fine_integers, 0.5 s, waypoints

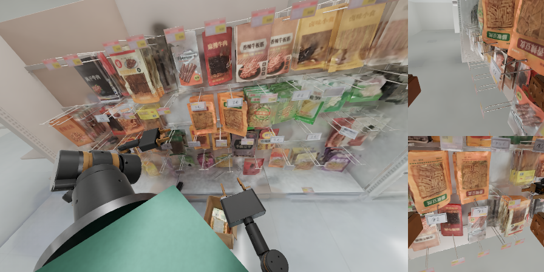R 378 271 799, 45 89 5, -89 45 -1, 72. L 335 684 905, 81 -58 9, 58 82 1, 72. Base. Head 49 43. Camera 126 40 1356, 45 64 -62, 73 -66 -16
37763,27103,79943,-8356,13506,8681,7178,33491,68431,90493,4584,14255,-4946,7181,0,0,0,8496,7514

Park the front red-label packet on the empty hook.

37764,27100,79933,-8361,13507,8680,7177,42095,72646,88836,4652,14194,-4879,7180,1,1,19,8455,7517
